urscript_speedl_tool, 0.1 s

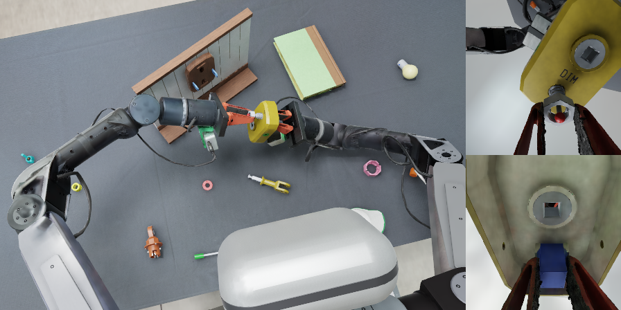R 92 808 313, -80 -60 -3, 13 -12 -98, 18. L 35 780 310, 93 35 8, -28 57 77, 21. Camera 1029, 0 96 27, 100 0 0

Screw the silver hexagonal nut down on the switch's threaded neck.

speedl(in_tool([0.000, 0.000, 0.000, 0.00, 0.00, 0.00]), a=5) # right
rq_move(255) # right
speedl(in_tool([-0.003, 0.003, 0.013, 0.00, 0.00, 0.00]), a=5) # left
rq_move(247) # left
